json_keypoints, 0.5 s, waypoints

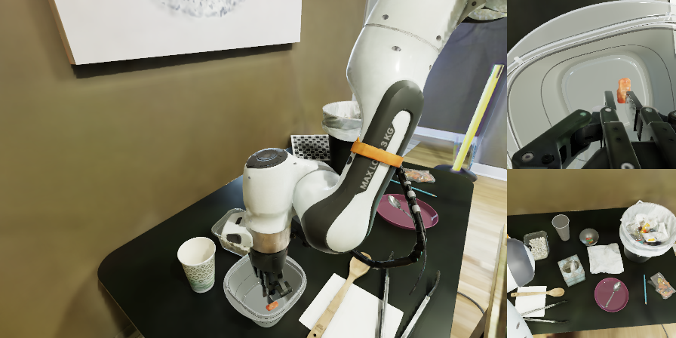R 466 318 38, 0 0 -100, -96 27 0, 18. Camera 214 600 562, 63 -62 -47, -72 -70 -4
{"arm": {"points": [466.6, 317.9, 157.6, 484.5, 312.7, 37.6, 448.3, 323.1, 37.7]}}

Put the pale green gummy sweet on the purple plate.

{"arm": {"points": [470.0, 310.4, 254.2, 488.4, 305.6, 134.1, 451.5, 316.1, 134.2]}}
